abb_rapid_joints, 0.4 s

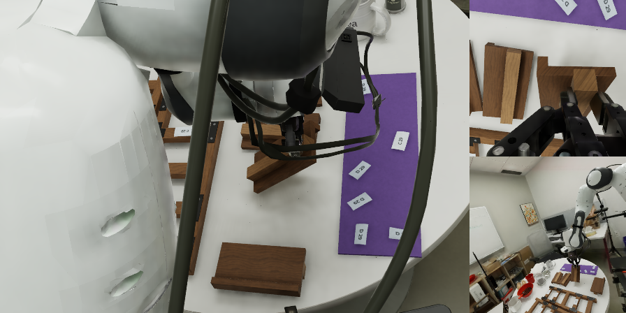R joints -48 24 22 -137 -15 160 -91, 470 -185 129, 6 5 -100, -98 20 -5, 23. Camera -84 -175 853, 61 10 -79, -15 -96 -23
MoveAbsJ [-47.9,24.0,22.4,-136.7,-14.8,160.2,-91.4], vmax, fine, tool0;
g_MoveTo 22.6;

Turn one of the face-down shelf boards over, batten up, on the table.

MoveAbsJ [-80.8,52.4,42.3,-121.5,-0.4,147.6,-130.7], vmax, fine, tool0;
g_MoveTo 4.3;
